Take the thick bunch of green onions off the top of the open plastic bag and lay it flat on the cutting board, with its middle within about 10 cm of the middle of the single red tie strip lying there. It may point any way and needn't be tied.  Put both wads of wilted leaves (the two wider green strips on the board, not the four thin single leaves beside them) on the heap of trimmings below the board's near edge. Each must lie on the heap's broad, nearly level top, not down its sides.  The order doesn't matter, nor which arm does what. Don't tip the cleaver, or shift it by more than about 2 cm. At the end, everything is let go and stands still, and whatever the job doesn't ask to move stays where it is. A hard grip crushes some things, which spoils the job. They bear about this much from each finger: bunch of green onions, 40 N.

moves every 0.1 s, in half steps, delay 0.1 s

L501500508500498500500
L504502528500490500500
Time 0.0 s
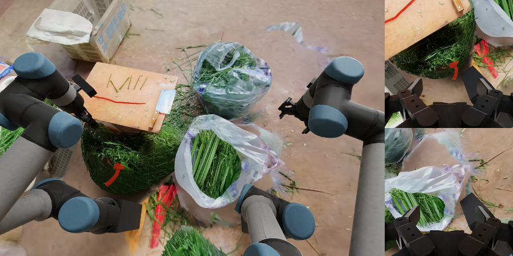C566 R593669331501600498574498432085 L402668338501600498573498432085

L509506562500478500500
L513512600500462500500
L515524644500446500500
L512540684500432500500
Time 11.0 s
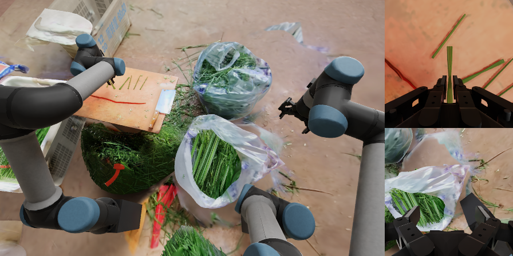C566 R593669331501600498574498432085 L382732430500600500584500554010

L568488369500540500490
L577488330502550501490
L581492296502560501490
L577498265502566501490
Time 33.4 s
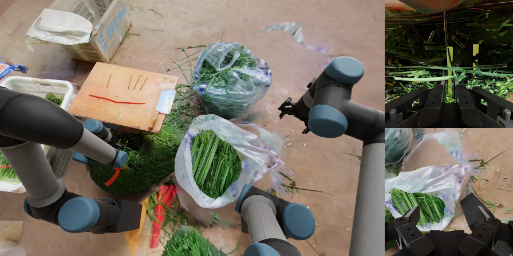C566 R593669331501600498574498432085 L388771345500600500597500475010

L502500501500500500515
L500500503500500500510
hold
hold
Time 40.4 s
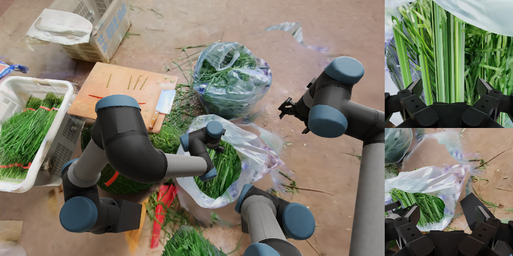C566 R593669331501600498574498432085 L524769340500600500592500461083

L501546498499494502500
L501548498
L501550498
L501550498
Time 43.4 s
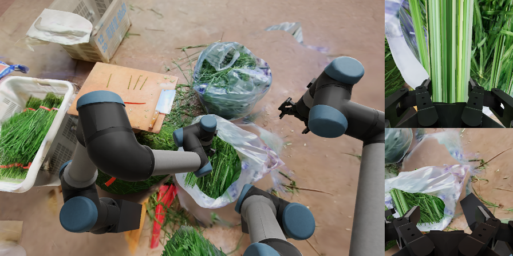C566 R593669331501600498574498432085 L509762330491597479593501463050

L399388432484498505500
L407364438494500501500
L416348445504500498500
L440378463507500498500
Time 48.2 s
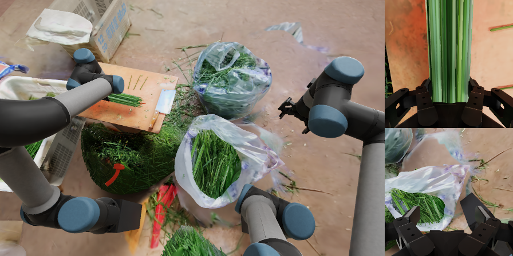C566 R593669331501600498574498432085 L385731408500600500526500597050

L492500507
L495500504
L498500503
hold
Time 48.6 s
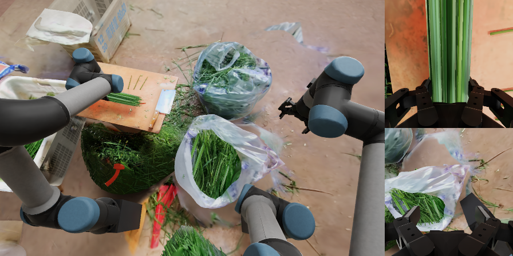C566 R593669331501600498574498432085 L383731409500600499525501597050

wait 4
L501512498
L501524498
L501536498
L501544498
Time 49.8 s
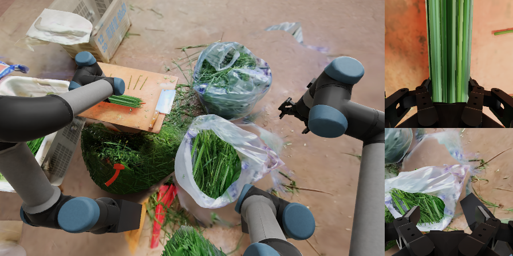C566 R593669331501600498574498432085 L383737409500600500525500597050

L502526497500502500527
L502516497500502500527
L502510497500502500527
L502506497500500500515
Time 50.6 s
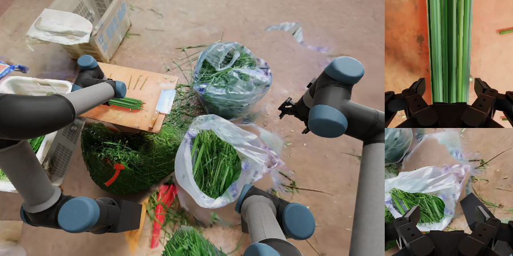C566 R593669331501600498574498432085 L383741409500600500525500597077

hold
hold
hold
L500456500500500500509
L500414500500500500509
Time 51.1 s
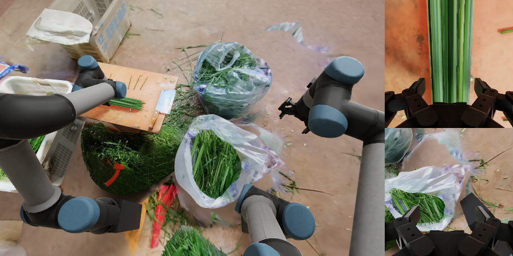C566 R593669331501600498574498432085 L383741409500600500525500597077

L498366493500500500509
L497332488501500498509
L497358488
L492352471
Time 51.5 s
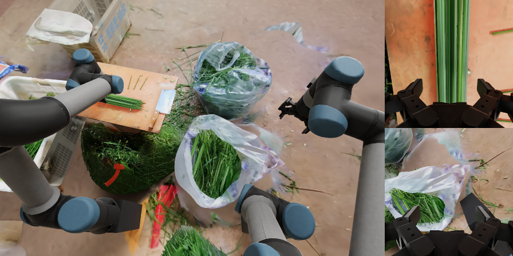C566 R593669331501600498574498432085 L383729408500600499525501597085

L488346456
L487378460
L488408469
L490442483
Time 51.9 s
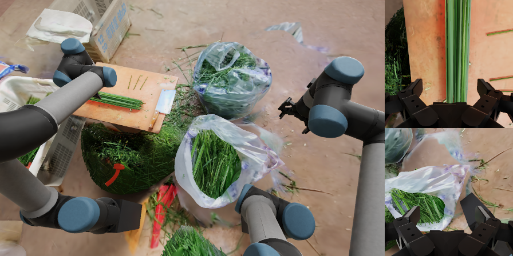C566 R593669331501600498574498432085 L383712403500600499525501597085

L493466492
L494478498
L496484499
L496488502
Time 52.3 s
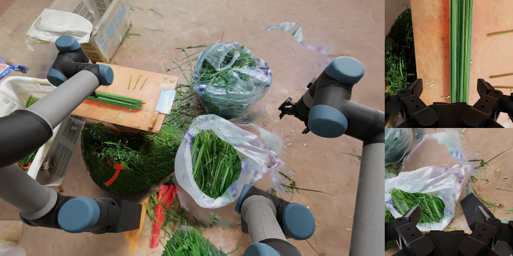C566 R593669331501600498574498432085 L382708402500600500525500597085

L497492500
L499498502
hold
hold
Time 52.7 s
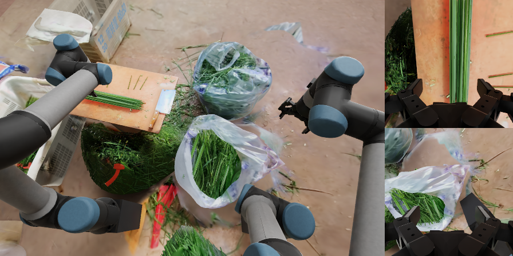C566 R593669331501600498574498432085 L382707402500600500525500597085

hold
hold
hold
hold
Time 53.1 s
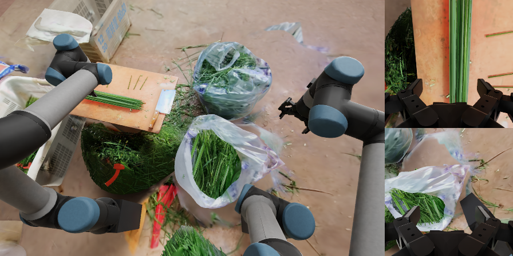C566 R593669331501600498574498432085 L382707402500600500525500597085

hold
hold
hold
hold
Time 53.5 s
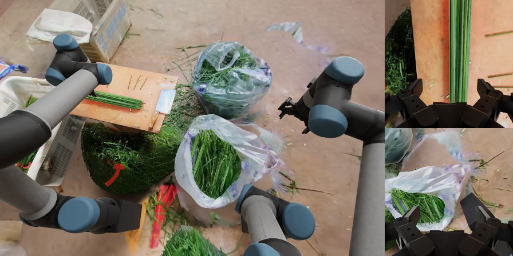C566 R593669331501600498574498432085 L382707402500600500525499597085

hold
hold
hold
hold
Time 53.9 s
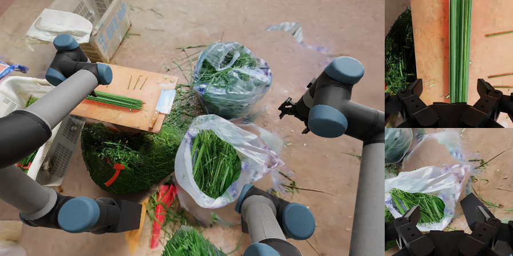C566 R593669331501600498574498432085 L382707402500600500525500597085

done
